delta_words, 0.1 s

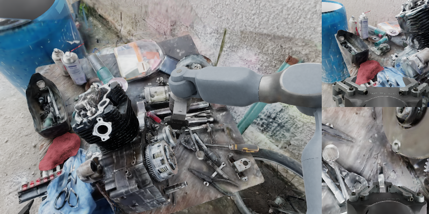R 53 884 342, -7 95 -31, -99 -3 13, 12. L -398 666 95, 18 59 79, 98 -2 -20, 103. Camera 901, 0 87 49, 100 0 0

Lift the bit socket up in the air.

R up 24 away 8 tipaway 0 close 12
